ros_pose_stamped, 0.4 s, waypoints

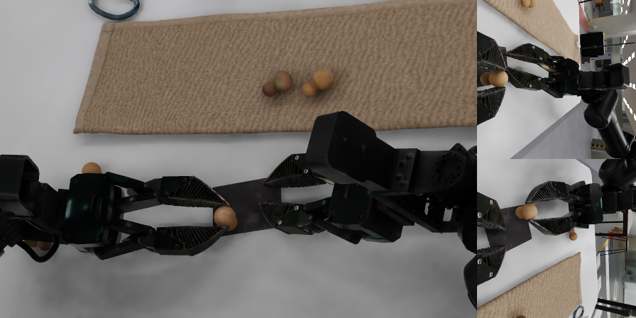R 396 89 10, 13 91 -40, 99 -14 0, 20. L 363 135 33, 8 -96 -26, -100 -8 -3, 22. Camera 149 -211 710, 35 41 -84, 14 -91 -39
right_pose: {position: {x: 0.3958, y: 0.0890, z: 0.0100}, orientation: {x: -0.633, y: -0.549, z: -0.414, w: 0.356}}
right_gripper: {position: 0.0196}
left_pose: {position: {x: 0.3626, y: 0.1353, z: 0.0328}, orientation: {x: 0.579, y: -0.545, z: 0.452, w: 0.404}}
left_gripper: {position: 0.0219}

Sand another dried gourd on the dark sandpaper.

right_pose: {position: {x: 0.3922, y: 0.0857, z: 0.0012}, orientation: {x: -0.639, y: -0.550, z: -0.405, w: 0.354}}
right_gripper: {position: 0.0190}
left_pose: {position: {x: 0.3625, y: 0.1349, z: 0.0305}, orientation: {x: 0.582, y: -0.531, z: 0.452, w: 0.418}}
left_gripper: {position: 0.0000}
